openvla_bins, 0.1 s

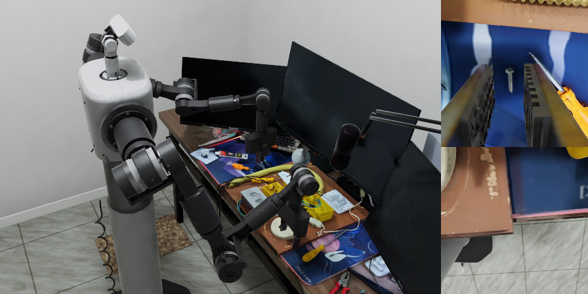R 242 312 1687, -2 83 56, 39 52 -76, 80. L 176 57 2125, 1 83 55, -84 31 -45, 16. Camera 1307, 0 -83 -56

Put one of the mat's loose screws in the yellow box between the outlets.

128 128 128 128 128 128 255 127 130 132 128 126 128 52
